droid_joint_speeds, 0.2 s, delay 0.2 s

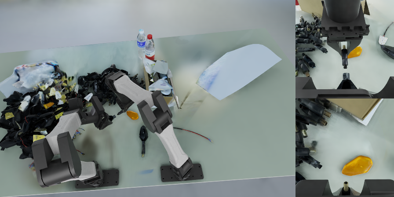R joints 38 129 112 -75 10 96, 334 75 56, 8 -16 -98, -85 -52 2, 14. L joints 14 83 42 -29 52 65, 282 158 54, 39 -71 -59, -87 -49 1, 48. Camera -97 -44 844, 53 -2 -85, -6 -100 -2

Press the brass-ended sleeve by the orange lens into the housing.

[0.04, 0.01, 0.01, -0.01, 0.01, 0.02, 1.00, 0.00, 0.00, 0.00, 0.00, 0.00, 0.00, 0.50]
